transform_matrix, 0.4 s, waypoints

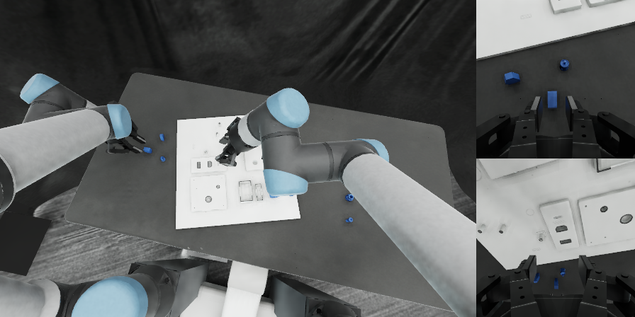R 409 120 138, 0 50 -87, -100 0 0, 46. L 411 405 59, 0 -50 -87, -100 -1 1, 27. Camera 143 26 758, 37 7 -93, 18 -98 0
right matrix: -0.001 -1.000 0.003 0.409 -0.865 0.002 0.501 0.120 -0.501 -0.002 -0.865 0.138; gripper: 0.046
left matrix: 0.011 -1.000 -0.004 0.411 -0.866 -0.007 -0.499 0.405 0.499 0.009 -0.866 0.059; gripper: 0.027

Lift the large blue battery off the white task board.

left matrix: 0.008 -1.000 -0.001 0.408 -0.867 -0.007 -0.497 0.390 0.497 0.005 -0.868 0.077
